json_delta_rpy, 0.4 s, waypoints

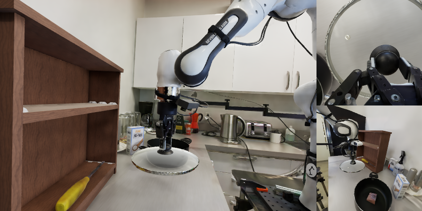R 499 -28 184, -2 0 -100, 30 95 -1, 46. Camera 424 530 354, 19 -98 -4, -98 -20 5

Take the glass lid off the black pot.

{"arm": {"position": {"x": -3.1, "y": 25.9, "z": -46.7}, "rotation": {"roll": 0.2, "pitch": -1.2, "yaw": -0.5}, "grip": 0.06}}
